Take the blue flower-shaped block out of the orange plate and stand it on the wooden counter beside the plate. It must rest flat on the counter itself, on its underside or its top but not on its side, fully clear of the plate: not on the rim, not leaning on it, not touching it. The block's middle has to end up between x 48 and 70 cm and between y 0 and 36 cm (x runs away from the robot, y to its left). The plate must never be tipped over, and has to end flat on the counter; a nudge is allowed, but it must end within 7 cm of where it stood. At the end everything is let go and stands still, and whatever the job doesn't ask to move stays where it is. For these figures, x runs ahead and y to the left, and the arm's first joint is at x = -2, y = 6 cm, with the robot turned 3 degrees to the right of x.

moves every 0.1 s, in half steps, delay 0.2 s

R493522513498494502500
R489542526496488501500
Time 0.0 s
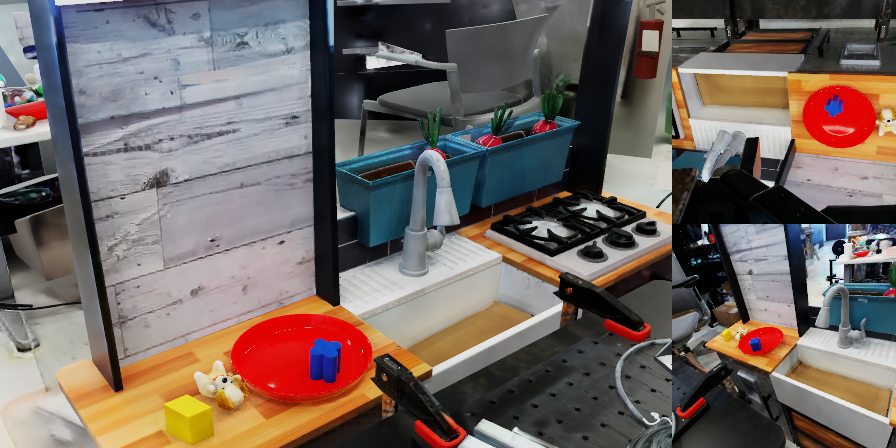C524 R521509381511595530421526444087e609433289

R481578549493480503500
R475606567489474502500
R472632584487470502500
R469648598487468502500
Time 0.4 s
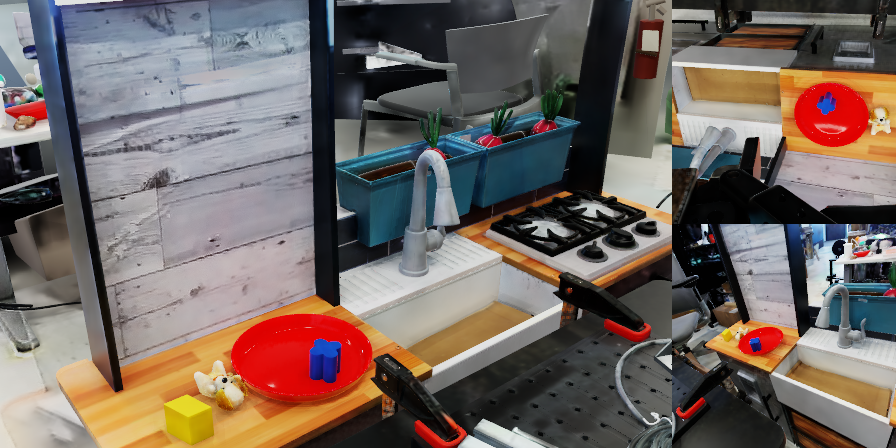C524 R518516384506596528425523439087e605430294

R466656604488468500483
R464662605488468500483
R462664603488468500486
R458664602487468502500
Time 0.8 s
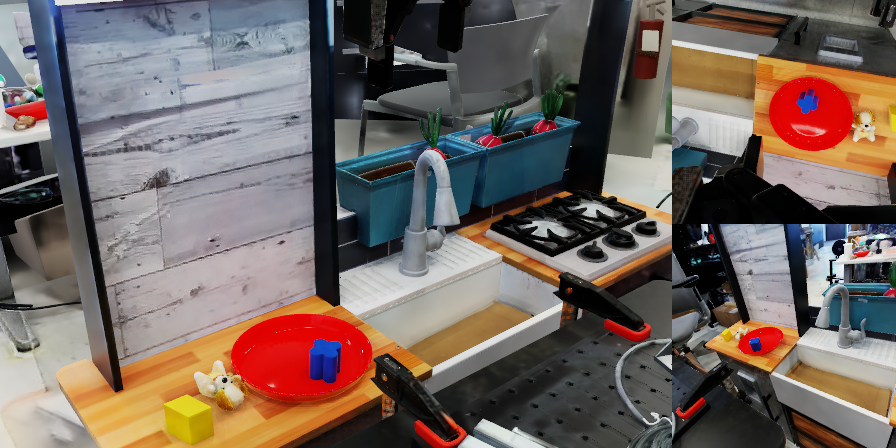C524 R513538397501597524434519427074e592423311

R454662603487466502500
R451662607487466504500
R450666605487466504500
R450670605487466504500
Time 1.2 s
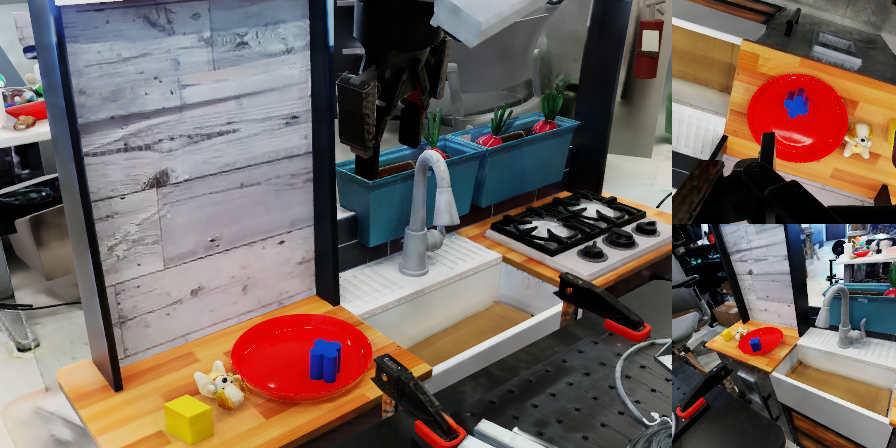C524 R510558407497598519444514418070e578422334

R451674601487466504500
R451676599489466504500
R452678593489466504500
R453680589491466506500
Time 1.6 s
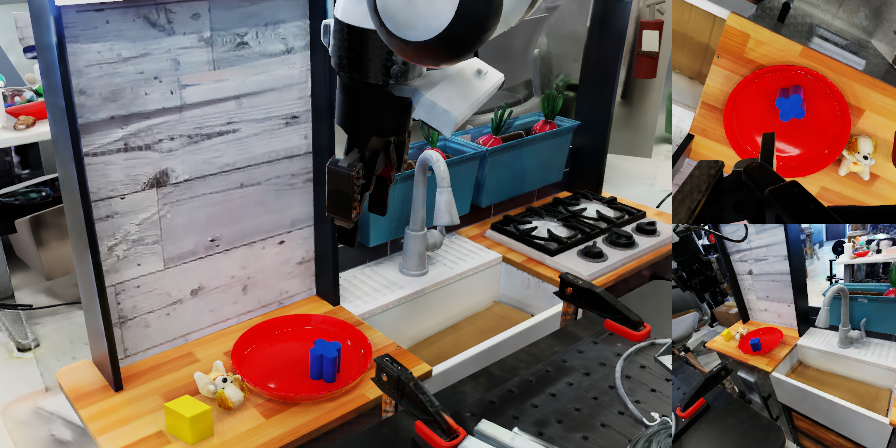C524 R504584421493599510458506409070e564434364

R457664575493470507500
R462646562495472507500
R467612547497480506500
R471584535499486504500
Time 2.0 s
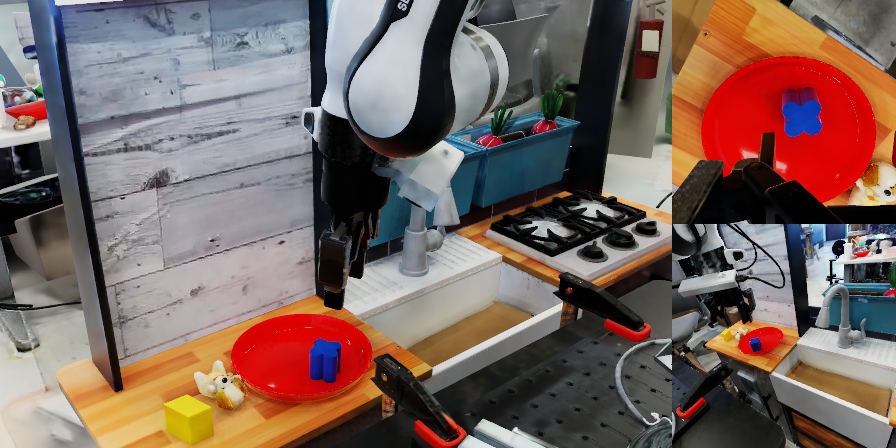C524 R500606429491599504470501405070e557450382

R477546526501492504500
R484520521504494503500
R491502517504494503500
R493494513504494501500
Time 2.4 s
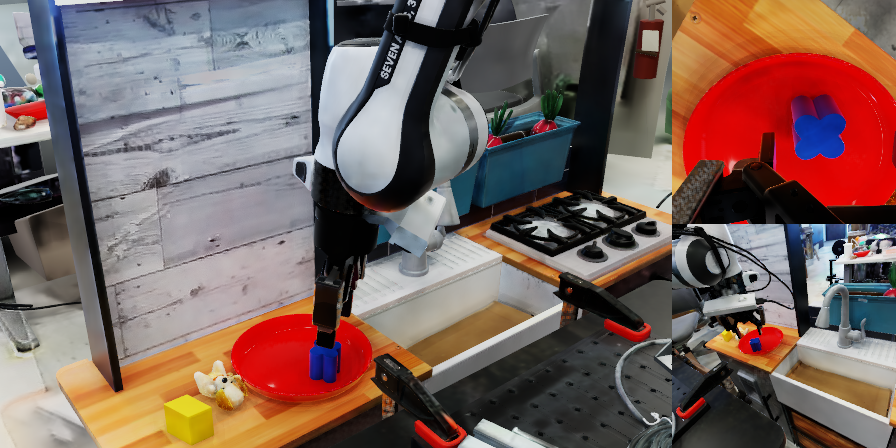C524 R497620432489599501474498403070e554463390

R496494511504494501500
R496494509504494501500
R499496508
R499498504
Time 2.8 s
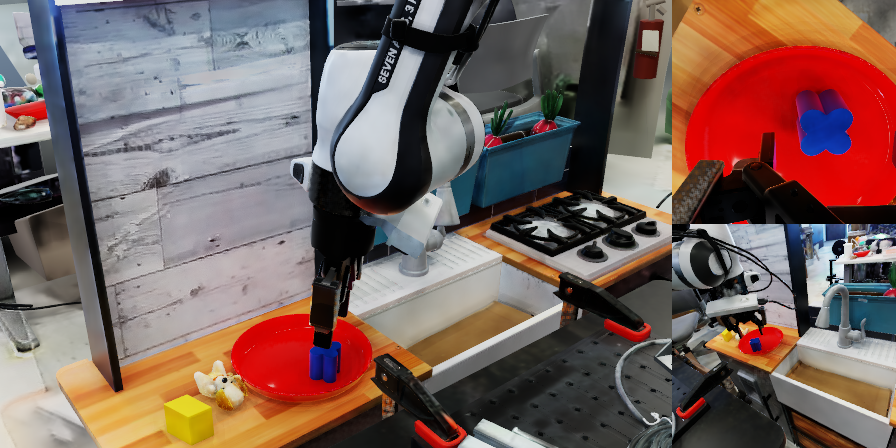C524 R496619433489599502476499403070e554464391

hold
hold
hold
hold
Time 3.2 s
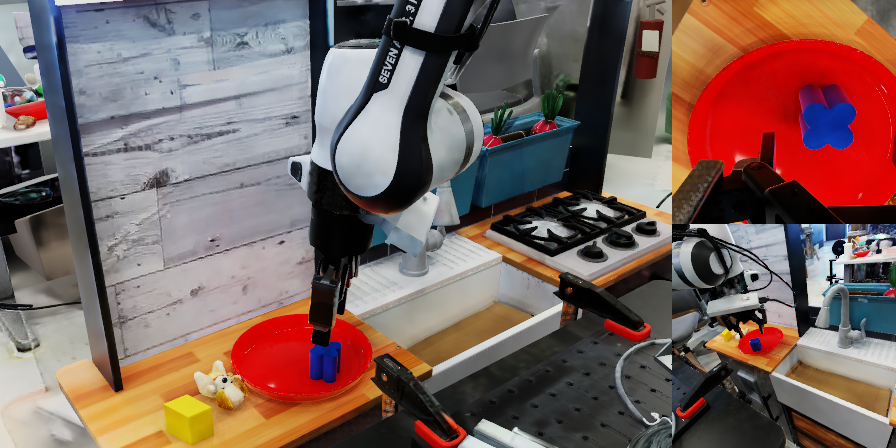C524 R495619434489599503477500403070e554464391

hold
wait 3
R496524497
R495550495
R493570497
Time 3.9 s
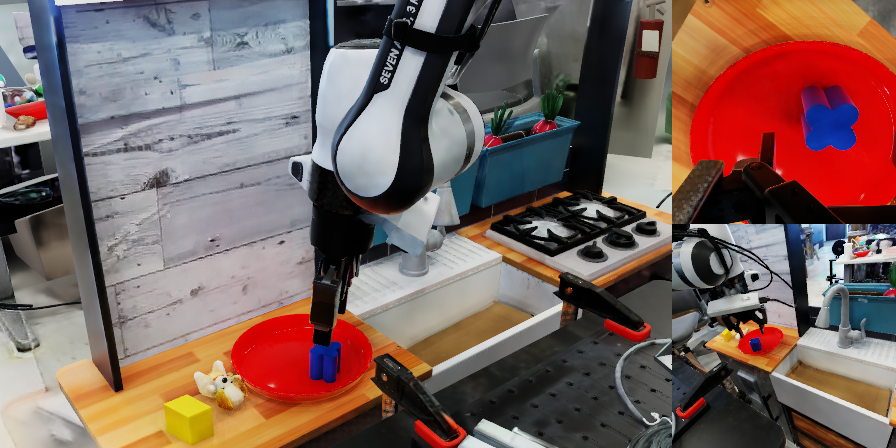C524 R496619434489599503477500403070e554464391

R488584498498500502500
R487566504
R488544508
R490522512
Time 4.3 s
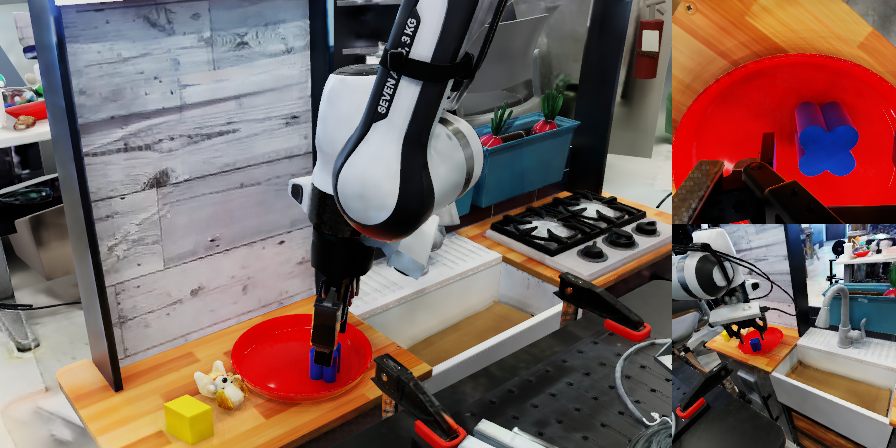C524 R496628432489599502478499402070e551469392

R492508511
R492502509502500500460
R495504503500500500460
R498506500500500500460
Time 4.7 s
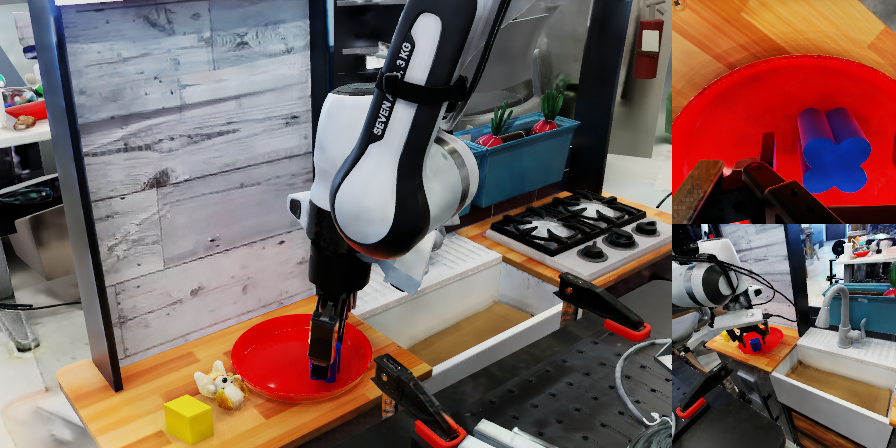C524 R495630433488599502478500402067e550473394

R500506498500500500460
R500504498500500500460
R500502498500502500461
R500474500500502500465
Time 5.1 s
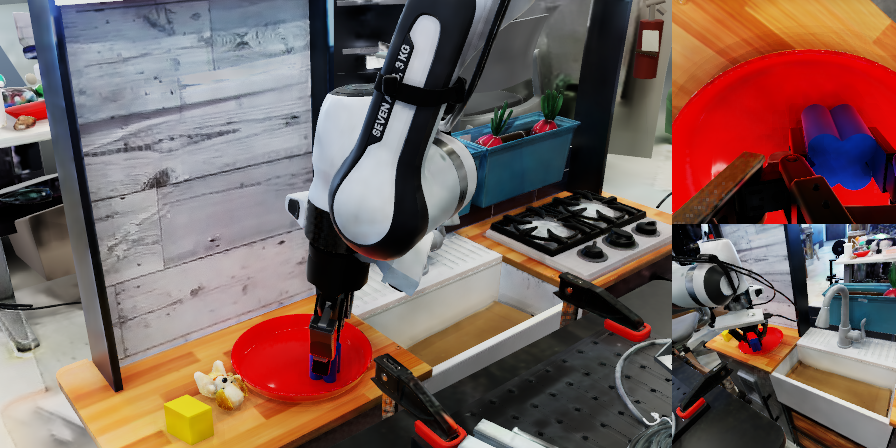C524 R494631433488599502478500402035e550473394

R500448500500502500465
R499420496500502500465
R498398489
R499408471
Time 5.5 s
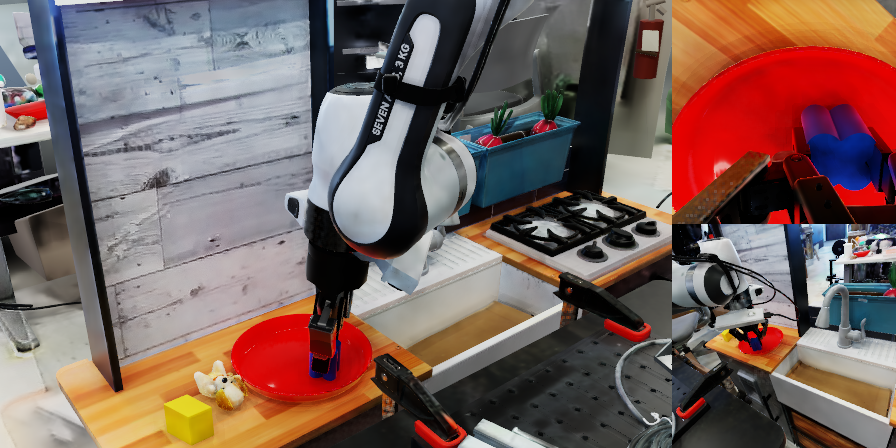C524 R494630434488599503478500402035e550473393

R500426455494502497490
R508450455494504497490
R513468462494504497490
R518478471495504495490
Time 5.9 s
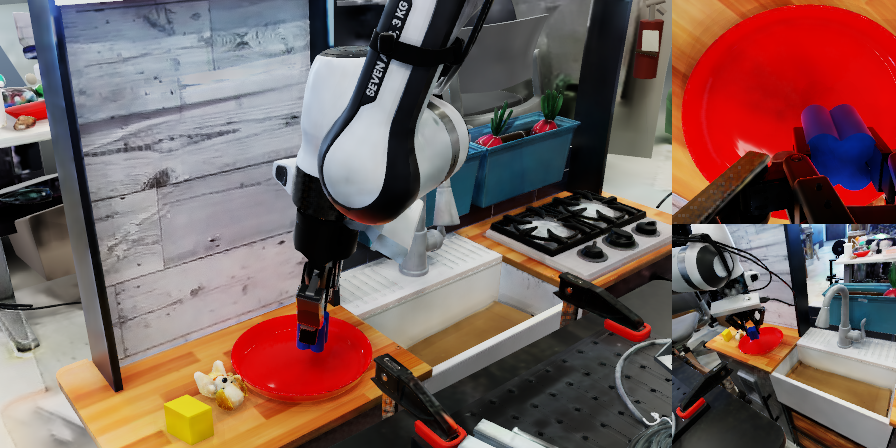C524 R490619434487599504480502402035e551466391

R517480477495504495490
R516480481495506495490
R514478482496506497490
R511480484
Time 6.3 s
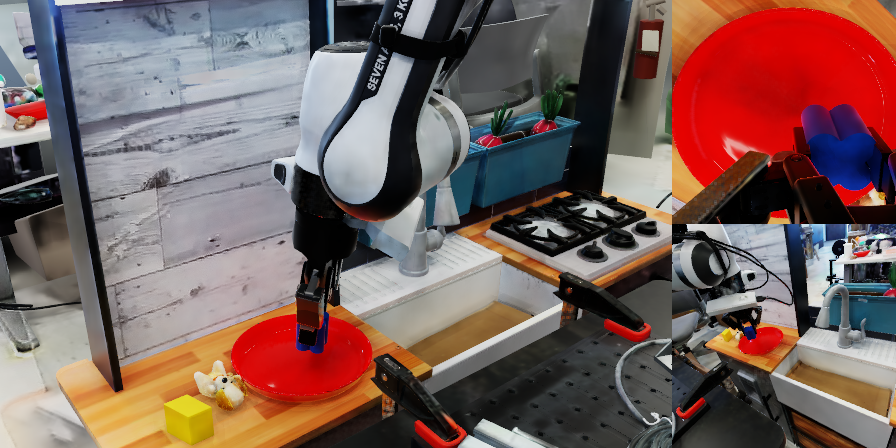C524 R490619432487599504480501402035e552464390

R508482487
R506490491
R503496496
hold
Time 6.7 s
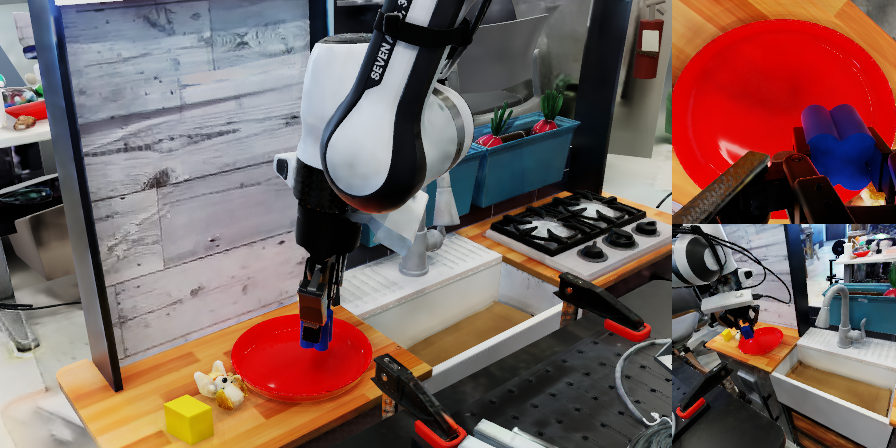C524 R492617430489599503478501402035e552462389

R500504502
R497506504
R497506504
R497506504
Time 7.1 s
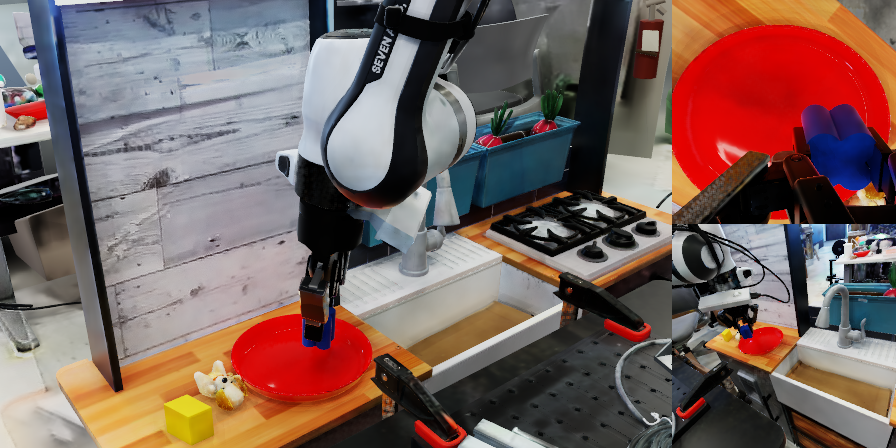C524 R492616429489599503477500403035e552461388

R495506503
R495506503
R495506503
R495506503
R484504487500502500490
R473500472500504500490
R455498447500510500490
R441494426500514500490
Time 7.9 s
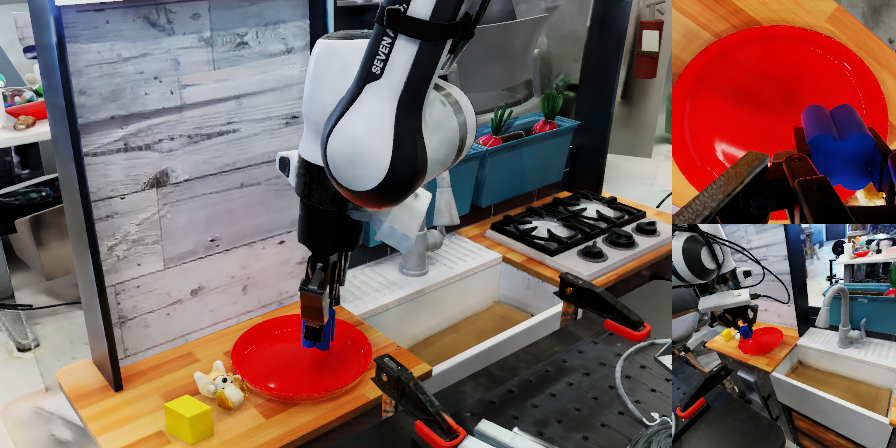C524 R492616429488599502477499403035e552461388

R430496405502518498490
R426496395504518499490
R435514402504520499490
R443532414506520499490
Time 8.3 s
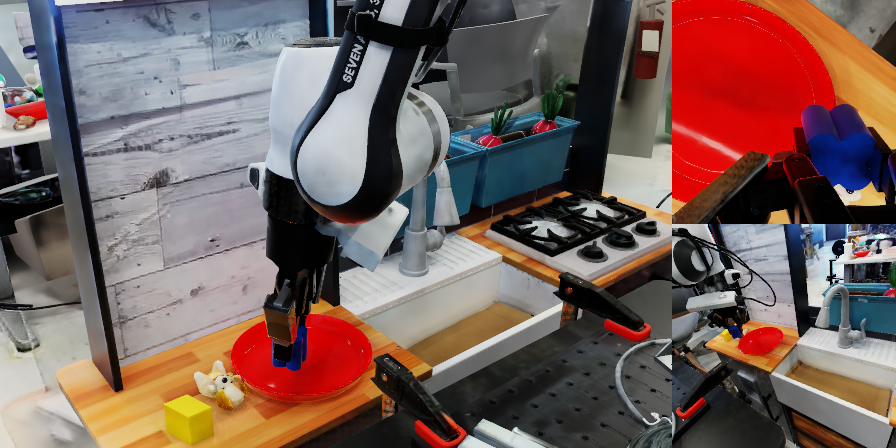C524 R481617416489599501471497404035e544461383

R467554449506518499490
R486574477506516501490
R498572502506512501490
R497564518506508501490
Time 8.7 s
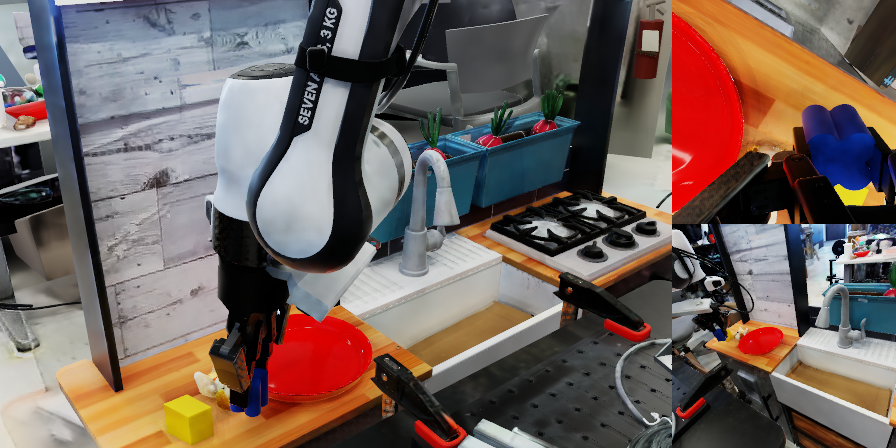C524 R474622402490599502464498407035e534464376

R494544521506506501490
R488528518506504503490
R485514515506502503490
R486506512
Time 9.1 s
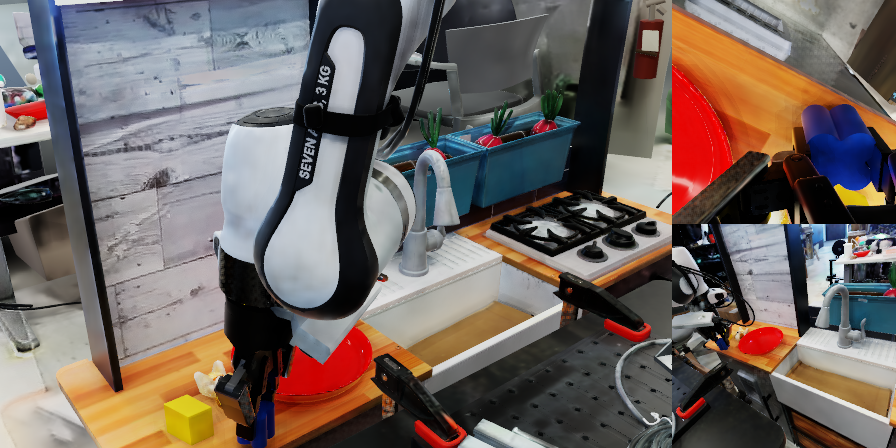C524 R476631403490599502462498407035e531470376

R488502512
R490500510
R490500508
R492502509
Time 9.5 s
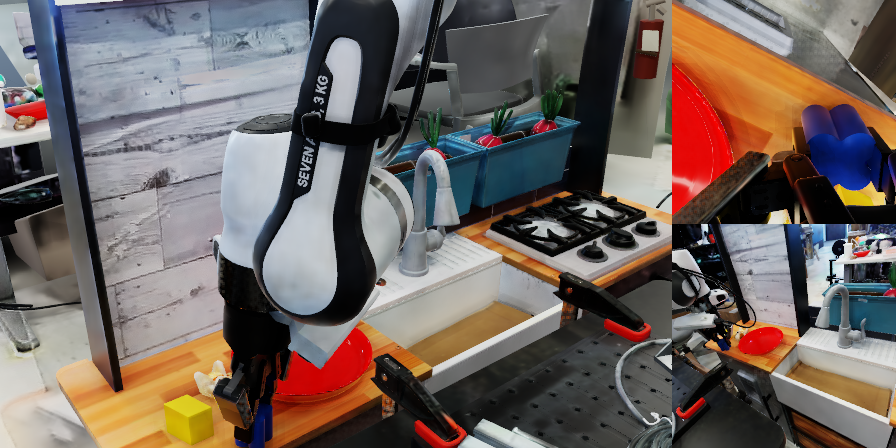C524 R475631403489599502462498407035e531471377

R493502507
R495502505
hold
hold
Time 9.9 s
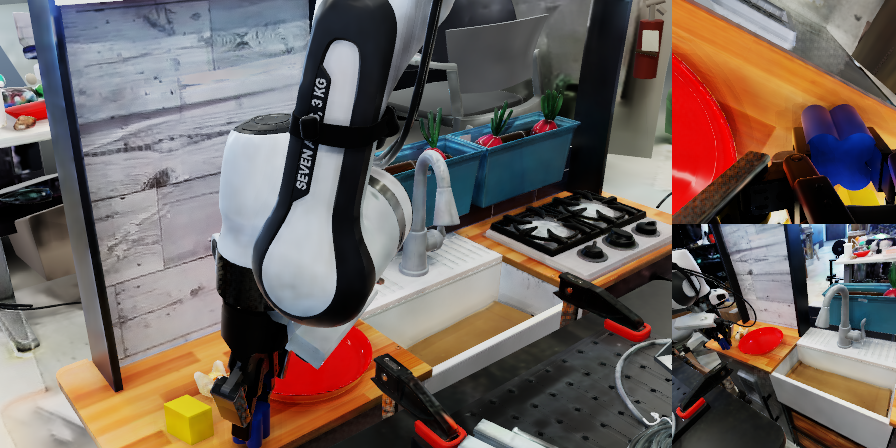C524 R474631404489599504462499408035e530471376

hold
R502500500500500500525
R502498500500500500525
R502498498500500500525
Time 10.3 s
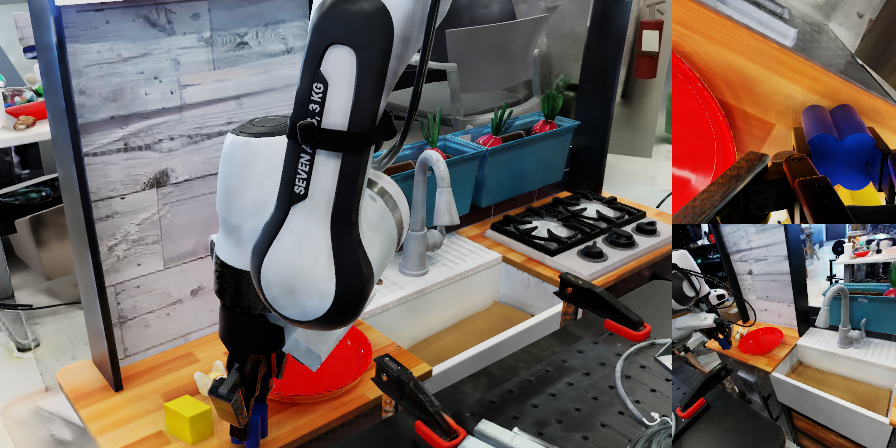C524 R474631405489599505461500408035e529472375

R502496498500500500518
R505474497500500500509
R507452495
R519406487
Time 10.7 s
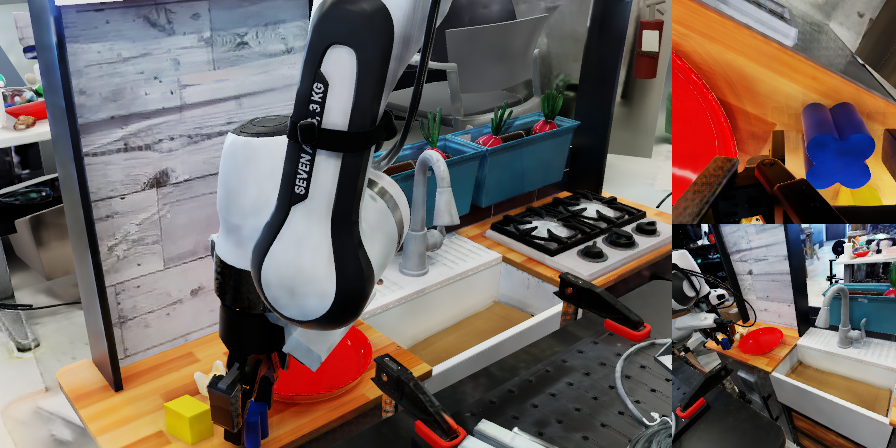C524 R474631405489599505461500408060e529471375

R531364477
R536378472
R538408471495500495500
R538444472495500493500
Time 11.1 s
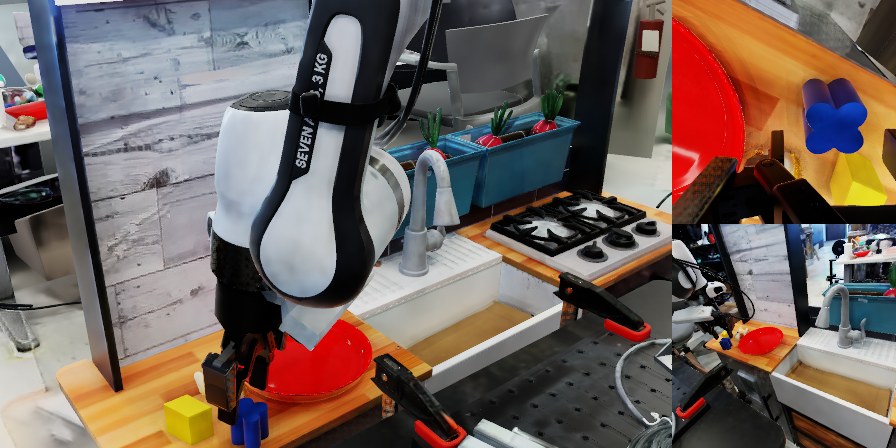C524 R472623406487599506461501408060e531466374

R533472478495500495500
R528486481495498495500
R523488484495498495500
R516486489
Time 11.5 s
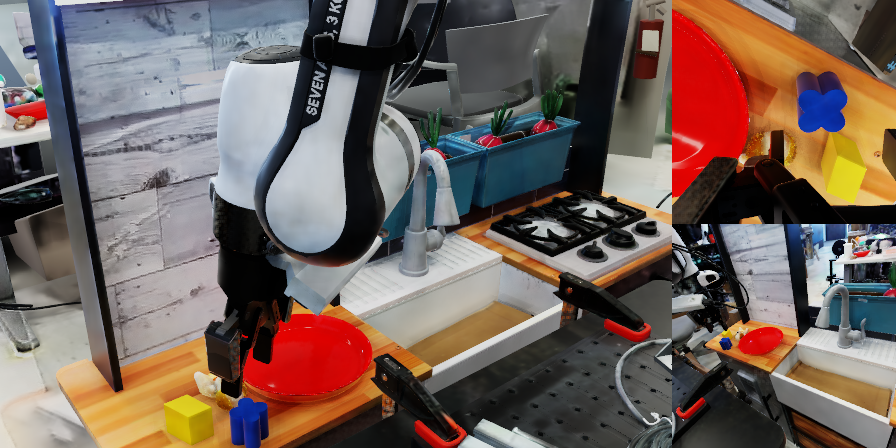C524 R474615404488599506461501408060e535458371

R509484494
R505488497
R502494498
hold
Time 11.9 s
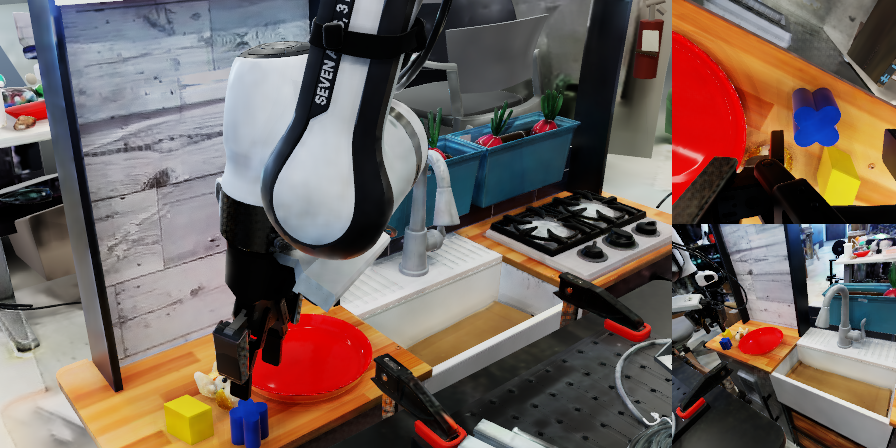C524 R477614402489599504461500408060e537456372

R498504500
R498504502
R497504504
R497504504
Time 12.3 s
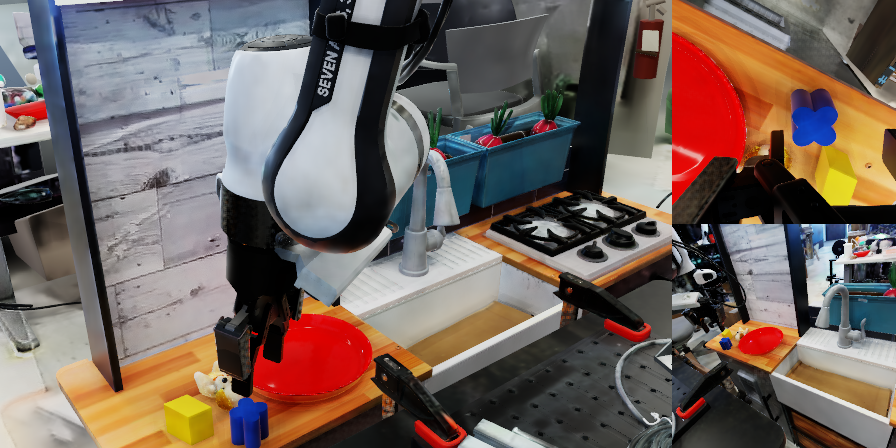C524 R477613402490599504461500408060e537455371

R497504504
R497504504
R497504504
R497504504
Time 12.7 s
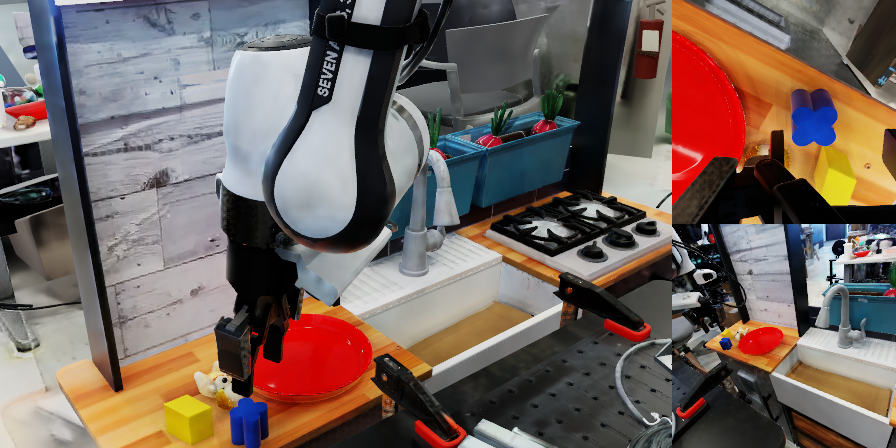C524 R477613402490599504462500408060e537455371

R497504504
R498504502
R496504501
R496504501
R496504501
R496504501
R496504501
R498502502
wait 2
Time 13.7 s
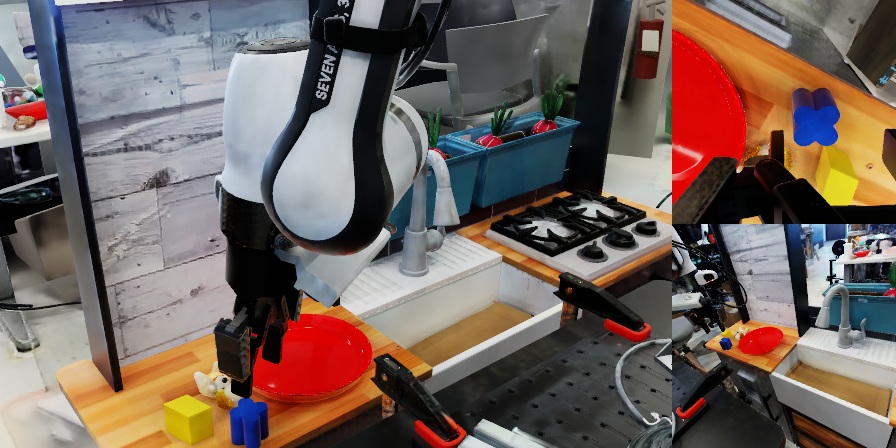C524 R477614402490599504462500408060e537456372

done
